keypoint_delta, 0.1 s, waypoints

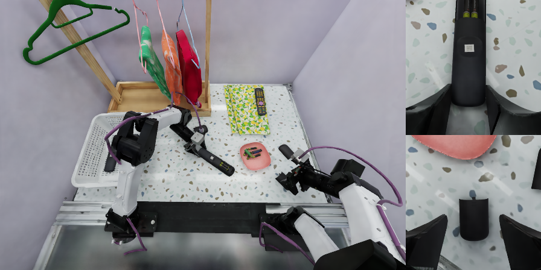R 372 643 144, -40 75 53, 78 -3 63, 69. L -1 684 274, 74 44 -51, -56 -2 -83, 46. Camera 703, 0 88 47, 100 0 0

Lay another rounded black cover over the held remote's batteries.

R502511494484487500490492508 L500499499528501540475499463
